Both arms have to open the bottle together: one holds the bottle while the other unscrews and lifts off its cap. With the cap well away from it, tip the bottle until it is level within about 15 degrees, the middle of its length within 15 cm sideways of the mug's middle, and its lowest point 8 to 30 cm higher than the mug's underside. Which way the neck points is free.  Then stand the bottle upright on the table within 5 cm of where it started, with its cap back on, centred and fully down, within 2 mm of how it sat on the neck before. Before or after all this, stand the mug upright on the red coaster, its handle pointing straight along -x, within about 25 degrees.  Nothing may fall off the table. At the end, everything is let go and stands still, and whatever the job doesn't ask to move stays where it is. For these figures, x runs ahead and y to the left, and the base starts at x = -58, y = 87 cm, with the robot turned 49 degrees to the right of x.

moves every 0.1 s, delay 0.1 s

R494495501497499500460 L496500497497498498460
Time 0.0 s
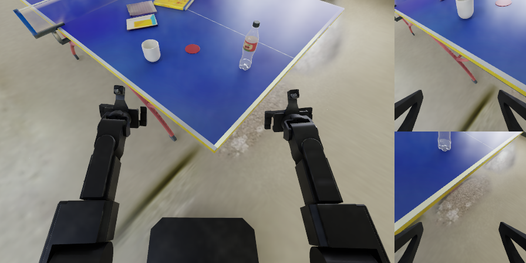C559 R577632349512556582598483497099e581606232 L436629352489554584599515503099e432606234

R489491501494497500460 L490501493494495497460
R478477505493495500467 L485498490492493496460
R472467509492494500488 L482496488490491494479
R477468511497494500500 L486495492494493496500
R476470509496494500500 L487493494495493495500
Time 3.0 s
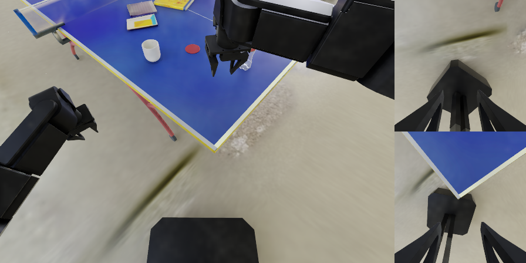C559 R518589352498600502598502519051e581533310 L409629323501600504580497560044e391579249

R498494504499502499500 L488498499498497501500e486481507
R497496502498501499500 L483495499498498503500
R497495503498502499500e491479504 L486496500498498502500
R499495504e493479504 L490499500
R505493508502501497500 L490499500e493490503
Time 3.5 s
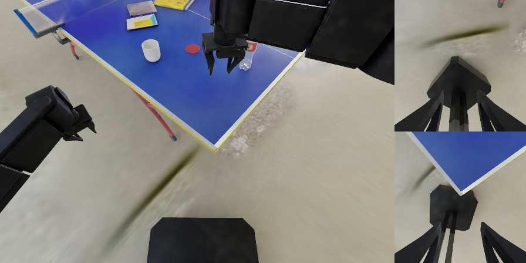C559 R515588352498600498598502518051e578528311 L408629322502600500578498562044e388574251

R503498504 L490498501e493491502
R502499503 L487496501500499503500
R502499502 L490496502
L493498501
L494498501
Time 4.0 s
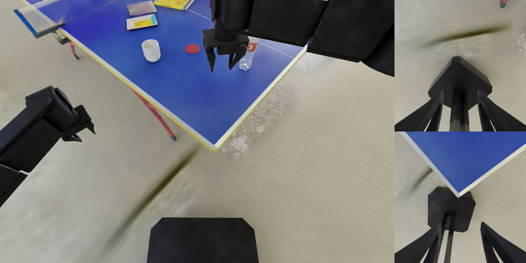C559 R516587353499600500599501517051e577525312 L406629322501600500578500563044e387573252

L497499501
hold
hold
B504502498
B509504495
B513506493
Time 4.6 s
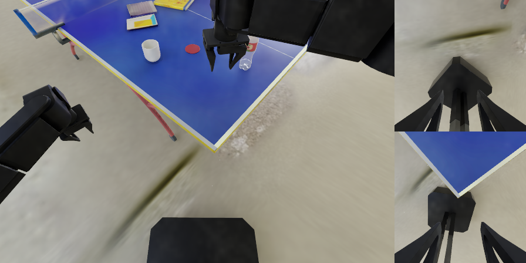C559 R516587353499600500599501517051e577525312 L405629322501600499578500563044e387572253

B517508491
B518509490
B519509490
B519509490
B519509490
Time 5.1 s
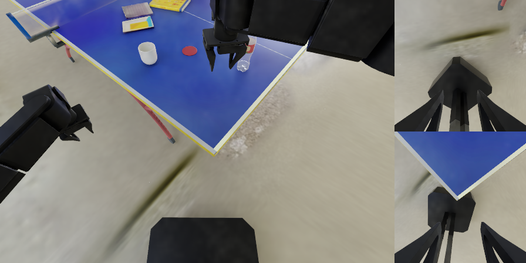C561 R516590350499600500599501517051e577528308 L405632318501600500578500563044e387575248

B518509491
B518509491
B518509490
B518509490
B518509490
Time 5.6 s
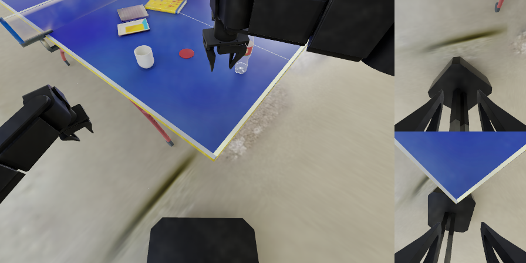C560 R515588352499600500598501517051e576526311 L404630321501600500577500563044e386573251

B518509490
B518509490
B519509491
B519509491
B519509491
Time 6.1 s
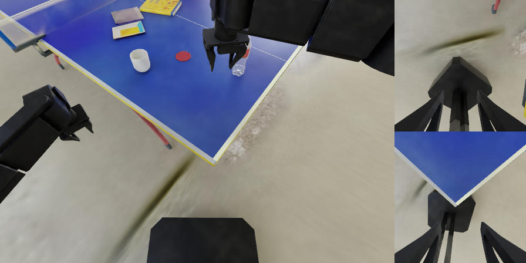C560 R520591349499600500599501517051e581529308 L409634318501600500577500563044e391577248

B519509490
B518509490
B518509490
B518509490
B518509490
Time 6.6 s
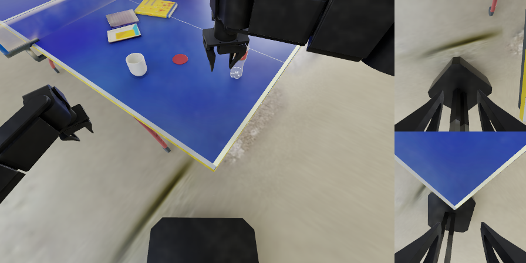C560 R514586355499600500599501517051e574524314 L403628324501600500578500563044e384571254

B518509490
B518509491
B518509490
B518509490
B518509490
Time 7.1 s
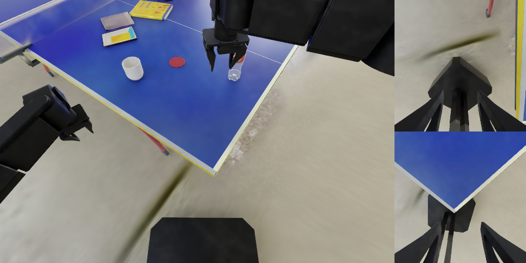C560 R519587352499600500599501515051e579526310 L407630323501600500579500562044e387573254

B518509490
B519509490
B519509491
B519509491
B518509490
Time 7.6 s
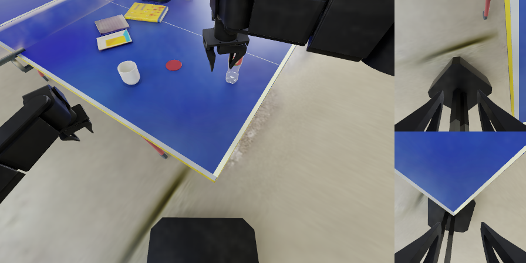C560 R518591350499600500599501516051e578529308 L406633320501600500578500563044e388576250

B518509490
B518509490
B518509490
B518509490
B518509491
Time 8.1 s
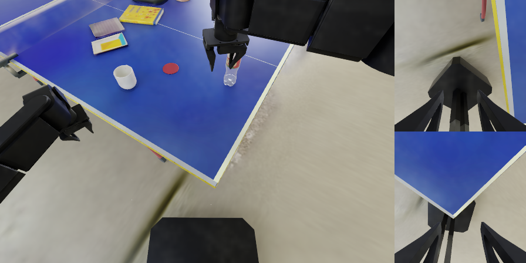C560 R519588352499600500598501518051e580526311 L408630320501600500577500564044e391573250

B518509491
B518509490
B518509490
B518509490
B519509490
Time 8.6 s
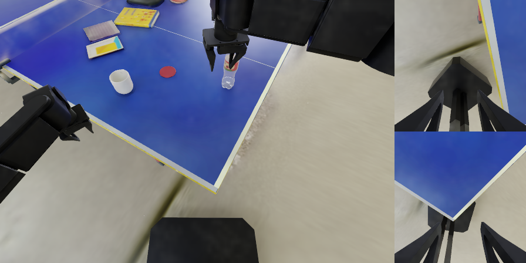C560 R517587353499600500599501516051e577526311 L405630322501600500578500563044e386573252

B519509491
B519509491
B518509490
B518510490
B518510490
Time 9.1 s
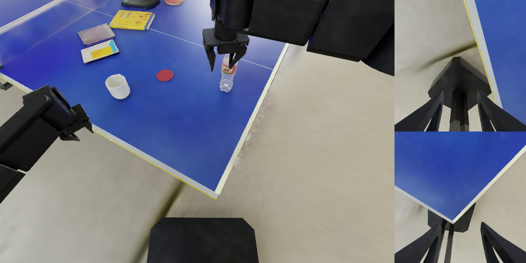C558 R518584356499600500599501514051e577523313 L406627328501600500579500561044e386570258

B518509490
B518509490
B518509490
B518509491
B518509491
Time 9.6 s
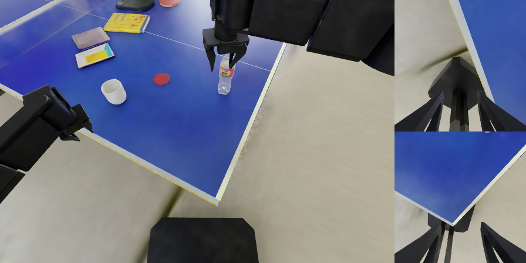C560 R518583352499600500599501516051e579522310 L407626321501600500578500563044e388569251

B518509491
B518509490
B518509490
B518509490
B518509490
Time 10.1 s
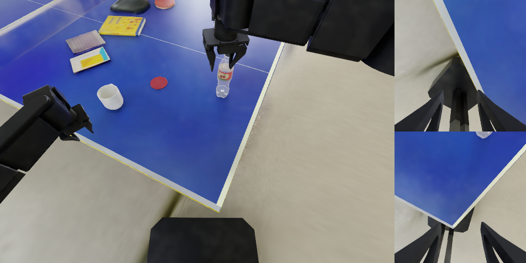C560 R517586353499600500599501516051e577525311 L406629323501600500578500563044e387572253

B518509490
B518509490
B518509490
B518510490
B518510491
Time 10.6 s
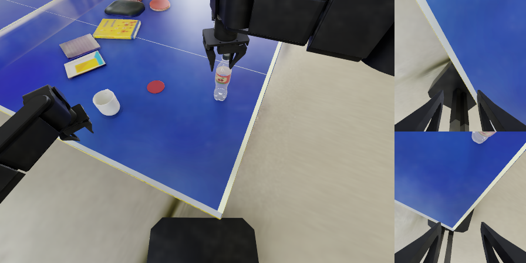C560 R518588353499600500599501516051e579527312 L407631323501600500578500563044e388574253

B518510491
B519509491
B519509490
B519509490
B518509490
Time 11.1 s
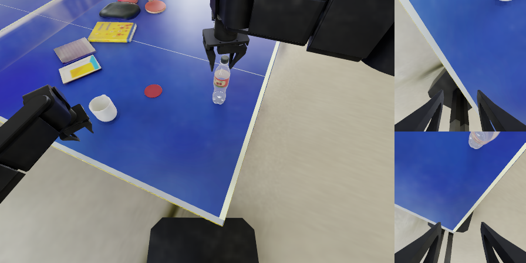C560 R512585351499600500599501517051e573524309 L401628319501600500577500563044e383571249

B518509490
B518509490
B518509490
B518509490
B518509491
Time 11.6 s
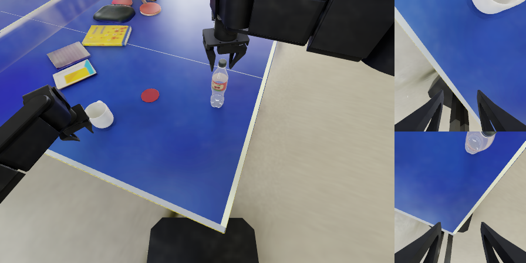C560 R515587353499600500599501515051e575526311 L403630324501600500578500562044e384573254

B518509491
B518509491
B518509490
B518510490
B518510490
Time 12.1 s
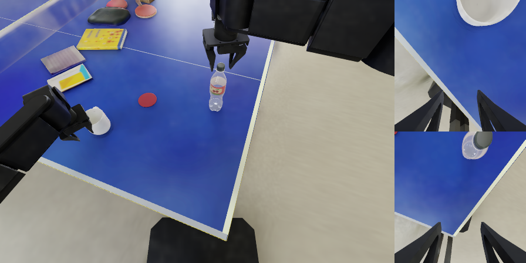C560 R514589354499600500599501517051e575527312 L403631322501600500577500563044e384574252

B518510490
B518509490
B518509490
B518509490
B518509491
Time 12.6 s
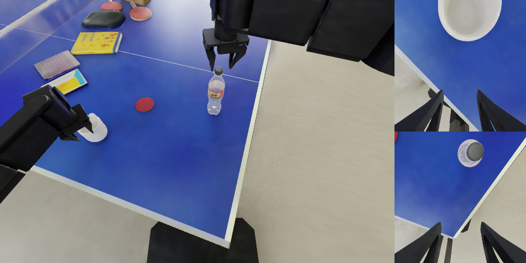C560 R516588352499600500599501516051e576526311 L405630322501600500578500563044e386573252

B518509491
B518509491
B518509490
B518509490
B518509490
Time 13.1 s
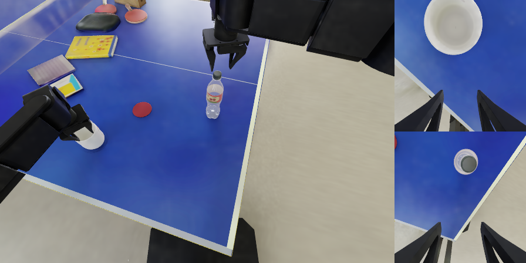C560 R522584353499600500599501516051e582523310 L410627323501600500578500562044e391570253

B518509490
B518509490
B518510490
B518510490
B518509490
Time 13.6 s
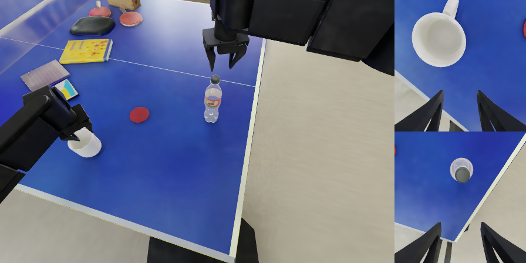C560 R516586353499600500598501518051e577524312 L405629320501600500577500564044e387572250

B513507493
B509505497
B505503499
hold
hold
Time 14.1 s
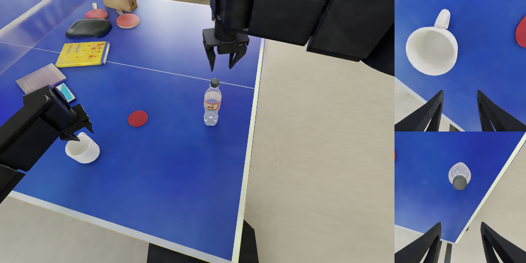C560 R515584349499600500598501517051e576523308 L404627317501600500577500564044e386570247

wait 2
L494507503
L488515507
L485525508
L488528508e503499509
L496527508e504499512
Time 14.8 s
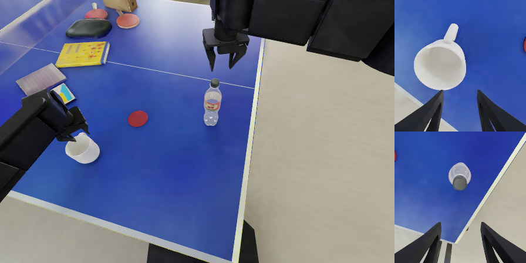C560 R515584349499600500598501517051e576523308 L397633319500600500577500564044e386570247

L497521505
L500519502
L509518502
L512517502
L510514501
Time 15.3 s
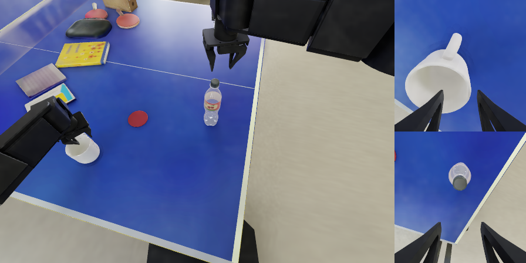C560 R515584349499600500598501517051e576523308 L394641321499600500577501564044e388571250

L508512500e503501504
L508511500e502501504
L504510501
L504508503
L506507503
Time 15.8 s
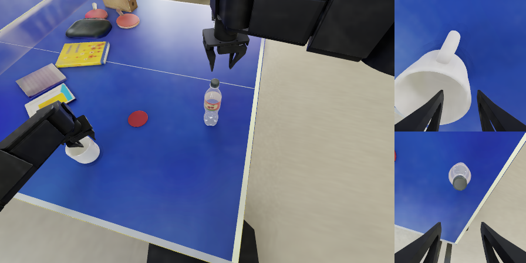C560 R515584349499600500598501517051e576523308 L395646320500600500576500564044e389571251

L509505503
L510504503
L510503504
L510503504
L510503504
L508502503
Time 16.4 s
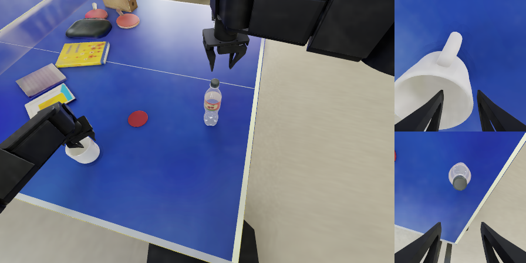C560 R515584349499600500598501517051e576523308 L395647320500600499576500564044e389572251

L503500502
hold
hold
L500501500500501500460
L500501499500501500460
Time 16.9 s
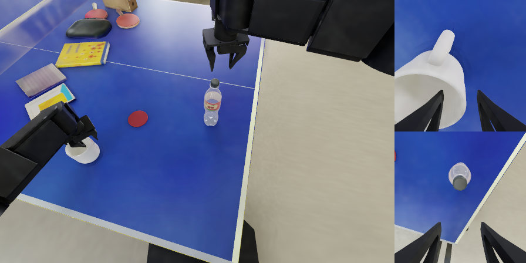C560 R515584349499600500598501517051e576523308 L396647321501600500577500564036e390572252

L500500499500500500471
L500500500500500500492
L500500499500500500495
L500500500500500500495
L500500500500500500495
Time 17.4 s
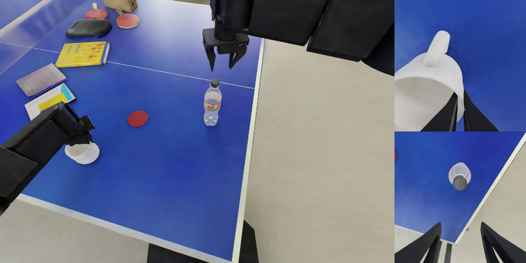C560 R515584349499600500598501517051e576523308 L397647321501600500577500564006e390572252

L501491500500502500495
L503483502501505500495
L506483506501512501495
L505483510502518501495
L502484512502518502495
L502483514502518502495
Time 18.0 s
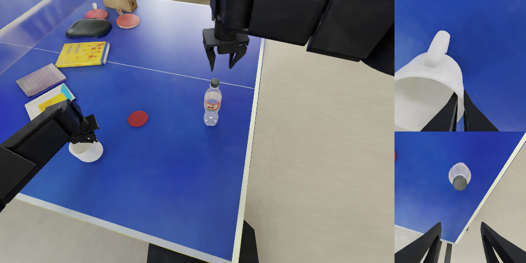C560 R515584349499600500598501517051e576523308 L402645322502600498587499548006e389570253

L504484514502519501495
L504485513502518502495
L503486511502518502495e492481511
L504487512502519501495e492481512
L502486513502519502495
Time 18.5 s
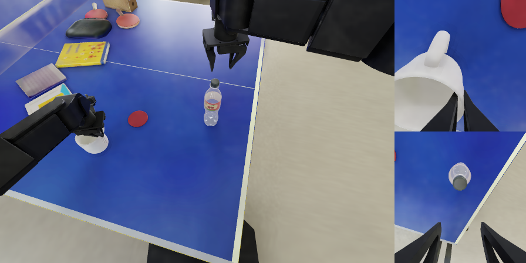C560 R515584349499600500598501517051e576523308 L408642326502600498599498515006e388566257

L502487513502517502495
L502490512501517502495
L502491511501517501495
L502492512501517501495
L503494512501517502495
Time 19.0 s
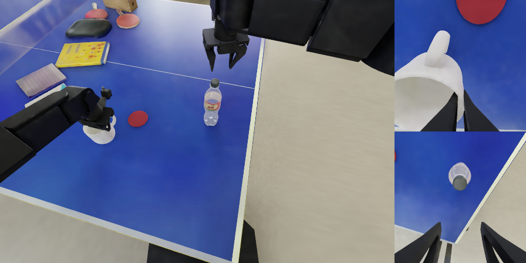C560 R515584349499600500598501517051e576523308 L414639331502600499598498479006e388561263

L505494513501517501495
L507495514501517500495e504488517
L510496515501517501495e506489519
L511496514501518501495
L511497514501518500495
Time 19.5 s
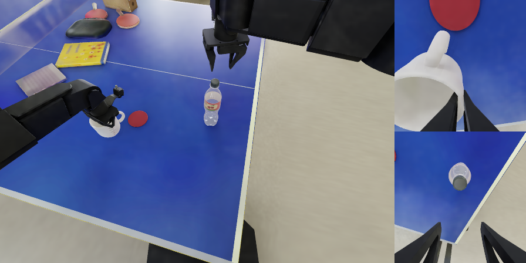C560 R515584349499600500598501517051e576523308 L418638334500600499585499447006e390557269

L510497514501517500495
L509498515501516500495
L509498514501517500495
L510498514501517501495
L510498514501517501495
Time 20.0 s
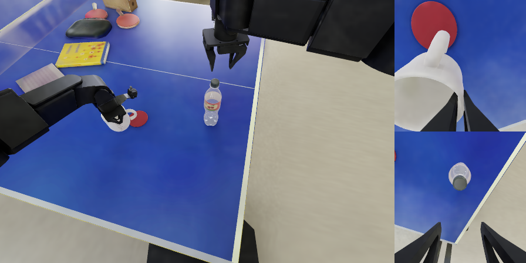C560 R515584349499600500598501517051e576523308 L424639339500600499562499422006e395555277

L511499515501517500495
L511499515501517500495
L509499514501516500495
L507498513501513500495
L505498512500509501495
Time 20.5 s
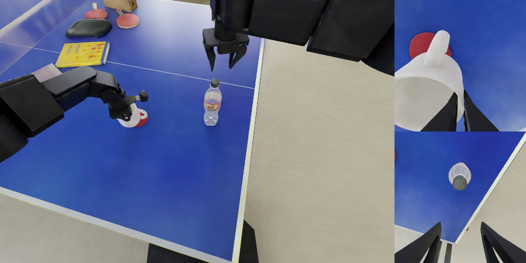C560 R515584349499600500598501517051e576523308 L430641343500600500533500406006e403552285

L505498510500508501495
L505498510501508500495
L506497510501508499495
L504496509501506500495
L503495509501504501495
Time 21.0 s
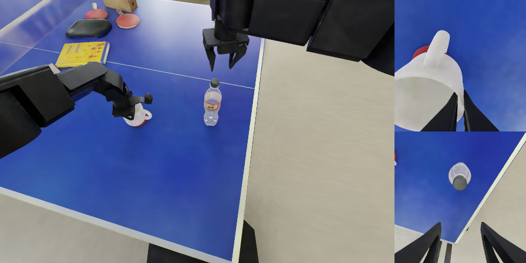C560 R515584349499600500598501517051e576523308 L432643345500600499517499402006e409551291

L503496508501504500495
L502496507
L501494506
L500494505
L500494506
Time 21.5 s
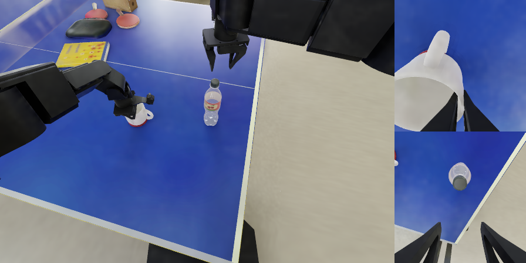C560 R515584349499600500598501517051e576523308 L433643346500600499513499401006e411550292

L500494505
L500495505
L500498502
hold
hold
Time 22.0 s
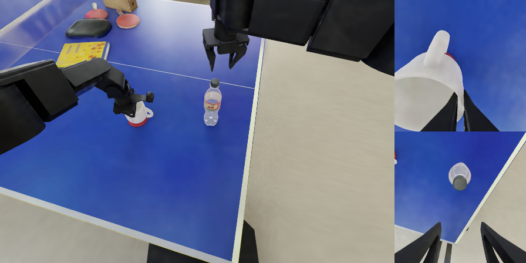C560 R515584349499600500598501517051e576523308 L433641347500600500513500401006e411549293

L495503503
L492506505
L491506505
L495505504
L497505503
L496506503
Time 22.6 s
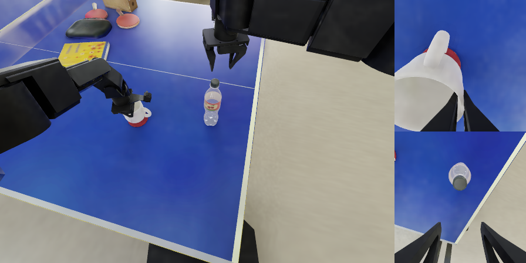C560 R515584349499600500598501517051e576523308 L430644349501600500513500401006e414549295

L496506503
L497506502
L499507501
L500505500
L501503500
